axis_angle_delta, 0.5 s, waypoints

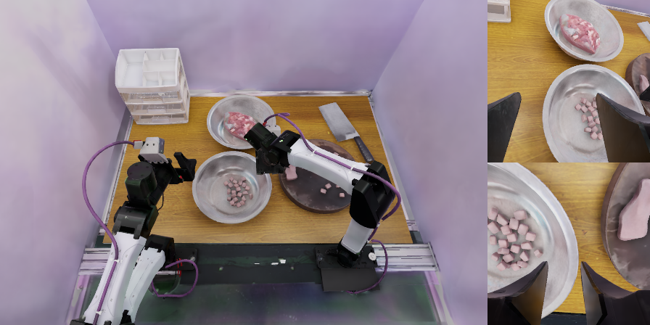R 277 -43 132, 43 4 -90, 6 -100 -1, 36. L 251 236 247, 94 -25 -25, -17 -94 30, 86. Camera -169 45 965, 50 -1 -87, -1 -100 0

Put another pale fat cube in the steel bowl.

right position: -3.2 -19.0 -2.7; rotation: -0.04 0.06 -1.00 24.8; gripper: 3.6
left rotation: -0.16 -0.44 -0.88 0.1
